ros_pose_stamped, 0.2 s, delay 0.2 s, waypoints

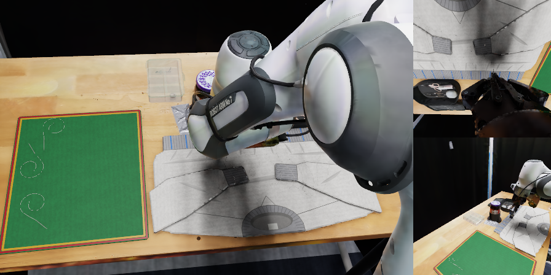R 549 88 68, 16 2 -99, -8 100 0, 0. Camera -8 214 856, 57 -10 -81, -6 -100 8
pose: {position: {x: 0.5492, y: 0.0884, z: 0.0678}, orientation: {x: -0.039, y: 0.996, z: 0.005, w: 0.082}}
gripper: {position: 0.0005}

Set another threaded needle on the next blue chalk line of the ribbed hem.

pose: {position: {x: 0.5777, y: 0.0904, z: 0.0385}, orientation: {x: -0.034, y: 0.995, z: 0.002, w: 0.088}}
gripper: {position: 0.0003}
